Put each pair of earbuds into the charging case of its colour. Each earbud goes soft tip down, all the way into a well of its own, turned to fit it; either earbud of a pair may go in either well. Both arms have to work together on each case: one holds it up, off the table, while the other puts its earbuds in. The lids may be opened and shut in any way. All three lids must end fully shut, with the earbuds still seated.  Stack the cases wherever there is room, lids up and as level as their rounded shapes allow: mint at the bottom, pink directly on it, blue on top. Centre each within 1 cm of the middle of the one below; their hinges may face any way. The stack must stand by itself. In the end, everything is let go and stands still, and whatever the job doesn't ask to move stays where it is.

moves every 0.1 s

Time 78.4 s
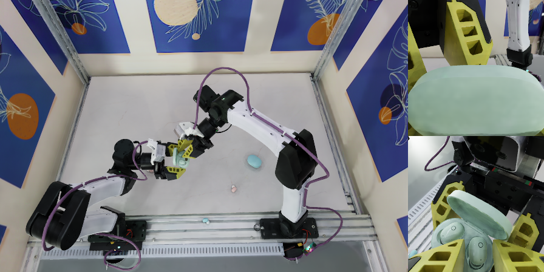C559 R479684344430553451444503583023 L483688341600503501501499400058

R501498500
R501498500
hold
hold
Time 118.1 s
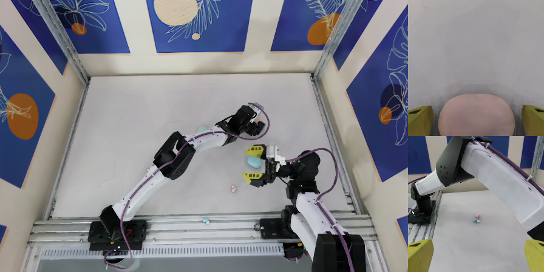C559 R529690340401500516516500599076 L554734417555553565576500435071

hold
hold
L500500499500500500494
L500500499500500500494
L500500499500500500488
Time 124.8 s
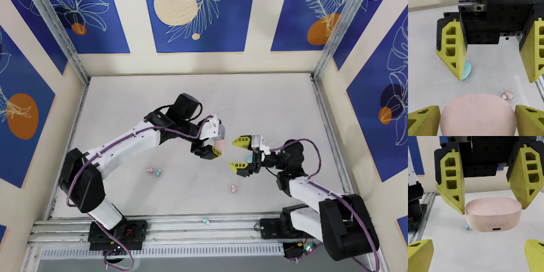C559 R519690349401500516516500599076 L513685354580559493489504401060

L501493485494505499500
L500496489495504500500
L499499493496502501500
L499501496
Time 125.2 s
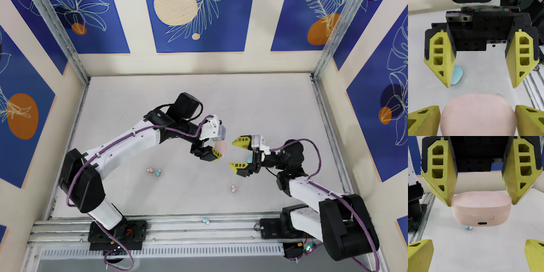C559 R519690349401500516516500599076 L514683351581558488485500401060

L499503499
L500503500
L500502501
L501502502
L501502502
L501502502
L501502502
L501502502
L501502502
L501502502
L501502502
L500502502
L501502501
L501501501
L500501502
L500502502
L500501502
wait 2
R493500501499499500500
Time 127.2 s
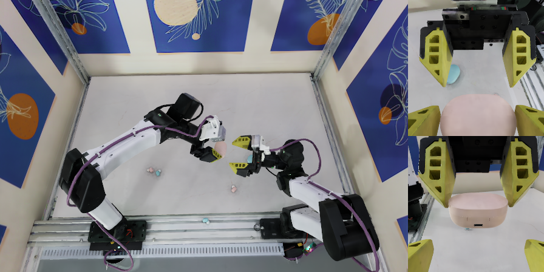C559 R519690349401500516516500599076 L513683350580558487484499401060

R486500502
R482500503
R483499504
R487497506502502501500
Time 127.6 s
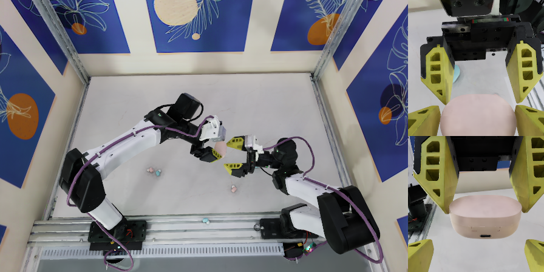C559 R513691348401501512512503599076 L513683350580558486484498401060

R492496506502503501500
R493495506503503502500
R493494505503502502500
R491494505502501502500
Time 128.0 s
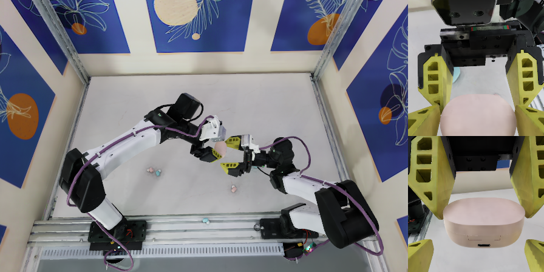C559 R511692349401501513513503599076 L513683350580559487485499401060

R491493505502501502500
R491493504502502502500
R494494503502502502500
R497495503502502502500
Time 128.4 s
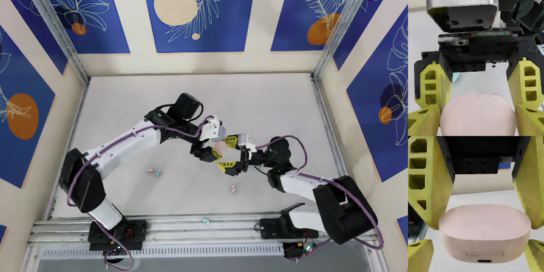C559 R509691350401501512512503599076 L513683350580559487485499401060

R499495503502502502500
R499495502
R499495502
R499495501
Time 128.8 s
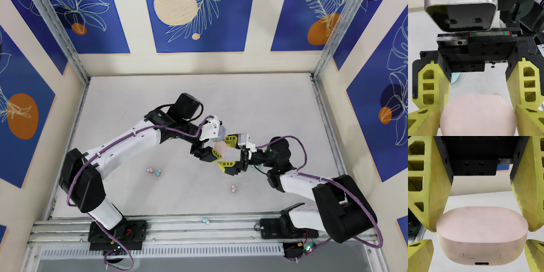C559 R509691350401500513513502599076 L513683350580559487485499401060

R499496501
R500498501
hold
hold
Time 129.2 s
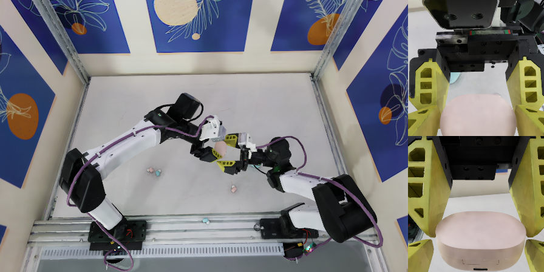C559 R508690350401499514514501599076 L513683350580559487485499401060

hold
hold
hold
R500501499499500499460
